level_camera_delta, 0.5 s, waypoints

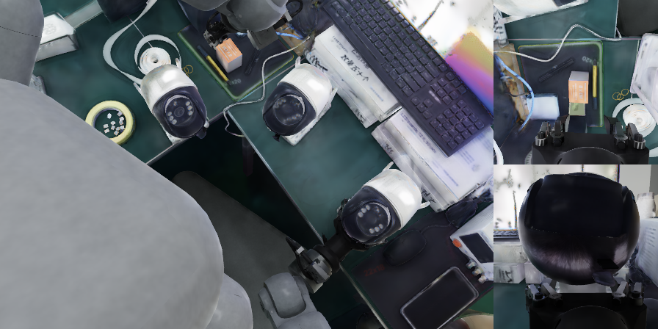R 300 1013 158, 73 11 67, 67 0 -74, 80. L -50 913 510, -20 94 28, -82 0 -58, 54. Camera 1075, 0 97 24, 100 0 0

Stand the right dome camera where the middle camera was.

R462499573501504499459 L500500500500500500501
